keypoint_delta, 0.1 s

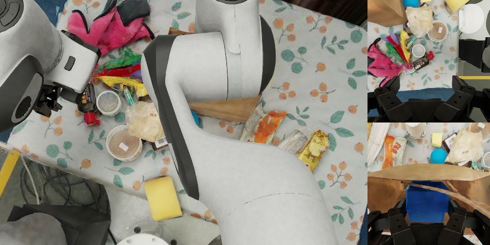R 62 870 283, 0 100 -1, -98 1 20, 61. L -217 819 228, 1 100 0, -37 0 -93, 85. Camera 1125, 0 98 19, 100 0 0

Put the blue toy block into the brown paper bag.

R500560503459501503537500487
